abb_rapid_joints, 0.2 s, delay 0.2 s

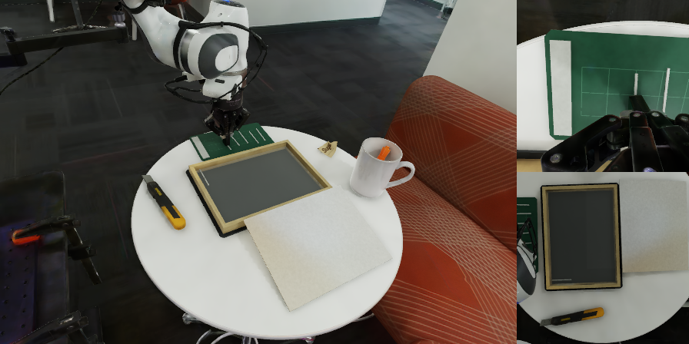R joints 16 45 9 -101 -13 146 116, 593 268 16, 0 0 -100, 100 9 0, 1. Camera 326 -390 551, 37 64 -67, 90 -43 9
MoveAbsJ [15.8,45.4,8.8,-101.2,-12.9,146.1,116.0], vmax, fine, tool0;
g_MoveTo 1.2;

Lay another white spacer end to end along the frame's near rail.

MoveAbsJ [12.9,41.2,11.1,-100.7,-10.3,137.4,112.7], vmax, fine, tool0;
g_MoveTo 0.0;
